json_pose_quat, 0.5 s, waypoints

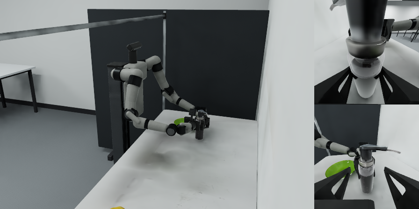R 542 -91 159, 18 98 -1, 98 -18 0, 89. L 549 -41 92, -2 -99 -10, -100 2 0, 58. Base. Camera 890 -1789 898, -33 88 -34, 94 35 0
{"right": {"position": [0.542, -0.091, 0.159], "rotation": [0.450, -0.547, -0.453, -0.542], "gripper": 0.089}, "left": {"position": [0.549, -0.041, 0.092], "rotation": [0.478, 0.521, -0.529, 0.470], "gripper": 0.058}, "base": [0.000, 0.000, 0.000]}

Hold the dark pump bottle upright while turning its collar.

{"right": {"position": [0.548, -0.051, 0.162], "rotation": [0.449, -0.542, -0.455, -0.545], "gripper": 0.090}, "left": {"position": [0.548, -0.041, 0.092], "rotation": [0.478, 0.520, -0.530, 0.469], "gripper": 0.017}}
